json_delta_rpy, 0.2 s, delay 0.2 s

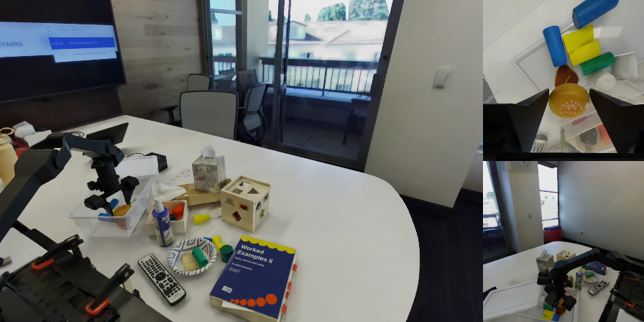R 448 251 75, 3 -6 -100, 100 -2 3, 62. Camera -10 -533 640, 79 44 -43, 48 -87 -1

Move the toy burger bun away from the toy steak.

{"arm": {"position": {"x": -6.0, "y": -3.0, "z": 14.6}, "rotation": {"roll": -0.2, "pitch": 0.0, "yaw": -1.6}, "grip": 0.65}}
